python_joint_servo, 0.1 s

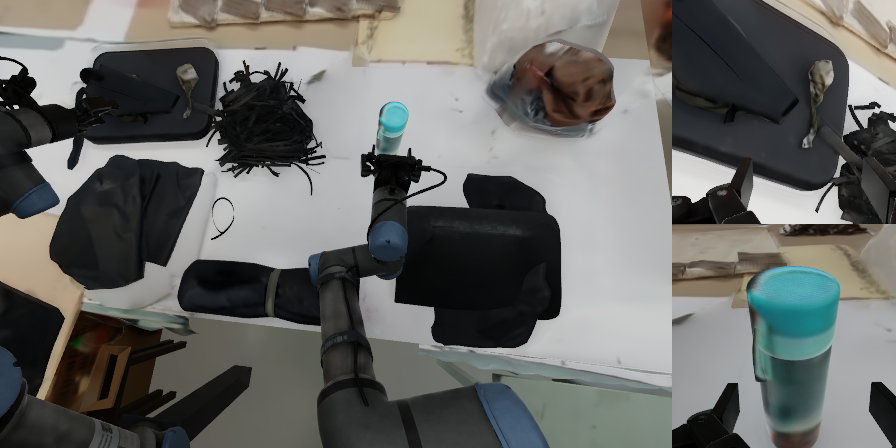R joints -73 -132 -97 23 74 7, 840 -268 160, 90 -2 -43, -2 -100 0, 86. L joints -63 -126 -78 -27 65 -12, 854 468 219, 69 -13 -71, 32 -83 45, 73. Camera 467 -195 870, 22 7 -97, 11 -99 -4
right.servo_j([-1.278, -2.312, -1.691, 0.404, 1.288, 0.125])
right.gripper.move(0.086)
left.servo_j([-1.091, -2.204, -1.370, -0.475, 1.128, -0.216])
left.gripper.move(0.073)

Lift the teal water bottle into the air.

right.servo_j([-1.257, -2.402, -1.564, 0.353, 1.198, 0.172])
right.gripper.move(0.087)
left.servo_j([-1.066, -2.111, -1.549, -0.350, 0.957, -0.023])
left.gripper.move(0.079)
